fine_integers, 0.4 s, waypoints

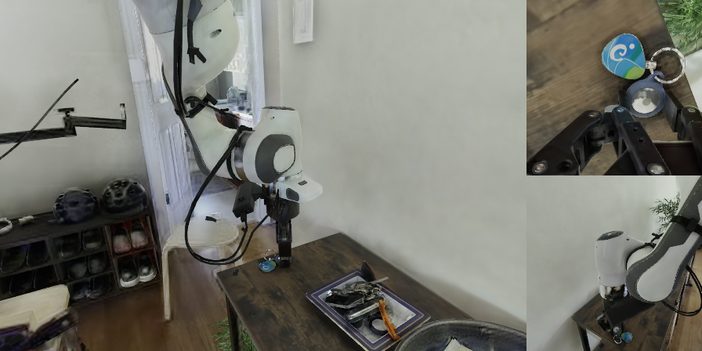R 588 184 13, 0 0 -100, 46 89 0, 37. Camera 291 -365 433, 40 86 -33, 90 -44 -5
58847,18351,1255,7495,30471,-53,3674

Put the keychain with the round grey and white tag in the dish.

58786,17354,6227,7807,30467,15,0
